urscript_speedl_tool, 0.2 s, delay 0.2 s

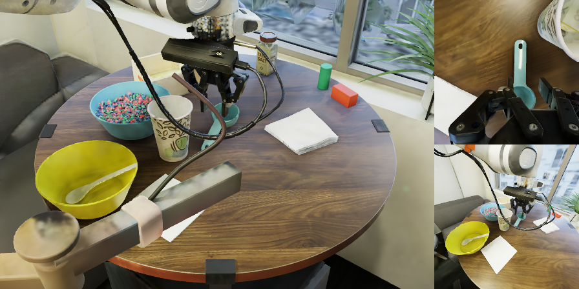R -5 511 788, 0 100 0, -91 0 40, 44. Camera 583, 0 61 79, 100 0 0

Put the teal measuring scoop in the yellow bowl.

speedl(in_tool([0.001, -0.001, 0.010, 0.00, 0.00, 0.00]), a=5)
rq_move(127)
